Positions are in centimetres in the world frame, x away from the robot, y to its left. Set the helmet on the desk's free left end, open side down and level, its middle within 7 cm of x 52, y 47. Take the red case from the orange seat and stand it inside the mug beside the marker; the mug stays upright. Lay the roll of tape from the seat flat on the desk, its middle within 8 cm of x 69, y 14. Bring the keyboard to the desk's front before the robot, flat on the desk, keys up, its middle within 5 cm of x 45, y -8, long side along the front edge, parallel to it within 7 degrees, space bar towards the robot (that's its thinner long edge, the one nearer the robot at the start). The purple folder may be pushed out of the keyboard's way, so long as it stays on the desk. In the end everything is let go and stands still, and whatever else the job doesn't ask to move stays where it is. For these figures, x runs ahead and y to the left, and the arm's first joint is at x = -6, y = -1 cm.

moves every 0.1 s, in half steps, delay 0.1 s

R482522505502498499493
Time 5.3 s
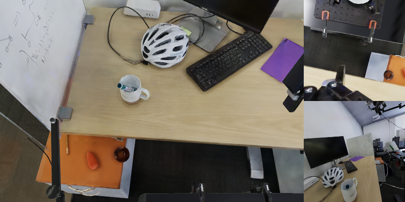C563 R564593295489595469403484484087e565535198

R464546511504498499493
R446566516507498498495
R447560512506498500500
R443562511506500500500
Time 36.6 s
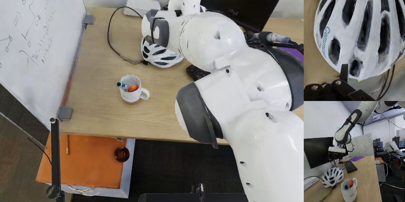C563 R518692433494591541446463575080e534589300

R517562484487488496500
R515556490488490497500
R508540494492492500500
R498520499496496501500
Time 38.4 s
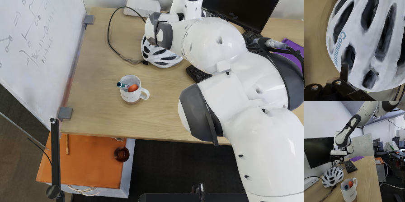C563 R520701431493594533441469575080e536595302

R505546526
R502540530
R500534529
R500528529
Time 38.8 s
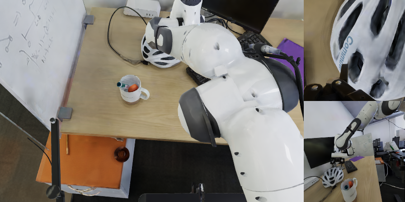C563 R521707431493595532440471575080e537601303

R498528529
R499524527
R499524525
R499524525
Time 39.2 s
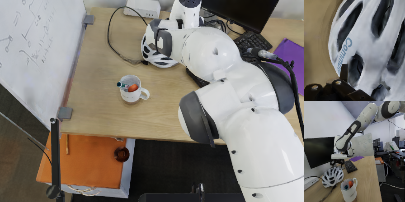C563 R521710433493595532440471574080e537604304

R500522523
R500518523
R501514519
R501514517
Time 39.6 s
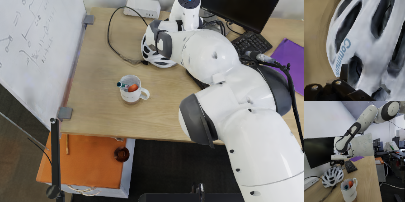C563 R520712434493595532440471574080e538608304

R502514515
R503514513
R503514513
R501514511
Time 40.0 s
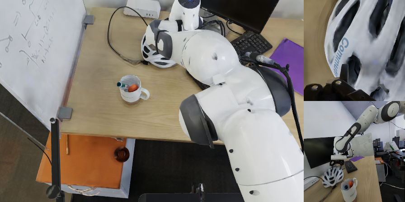C563 R520712435493594532440470574080e538609304

R502514507
R501514504
R501514502
R501514502
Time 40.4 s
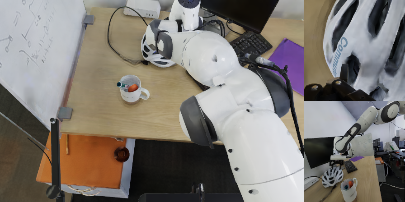C563 R520712436493594533441470575080e538610304

R502514501
R504512501
R504512501
R504512499
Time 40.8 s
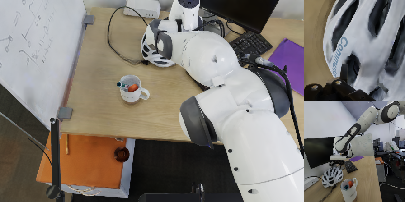C563 R520712436493594533441469575080e538610304

R504512499
R504512499
R506492493
R506470485
R508450477
R511430470
R504432472
R497442472
R494460476
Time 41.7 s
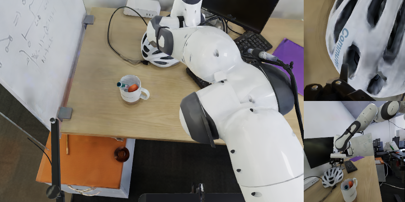C563 R522707435494594533442470575080e538605304

R496474478
R497480481
R496478484
R497482482
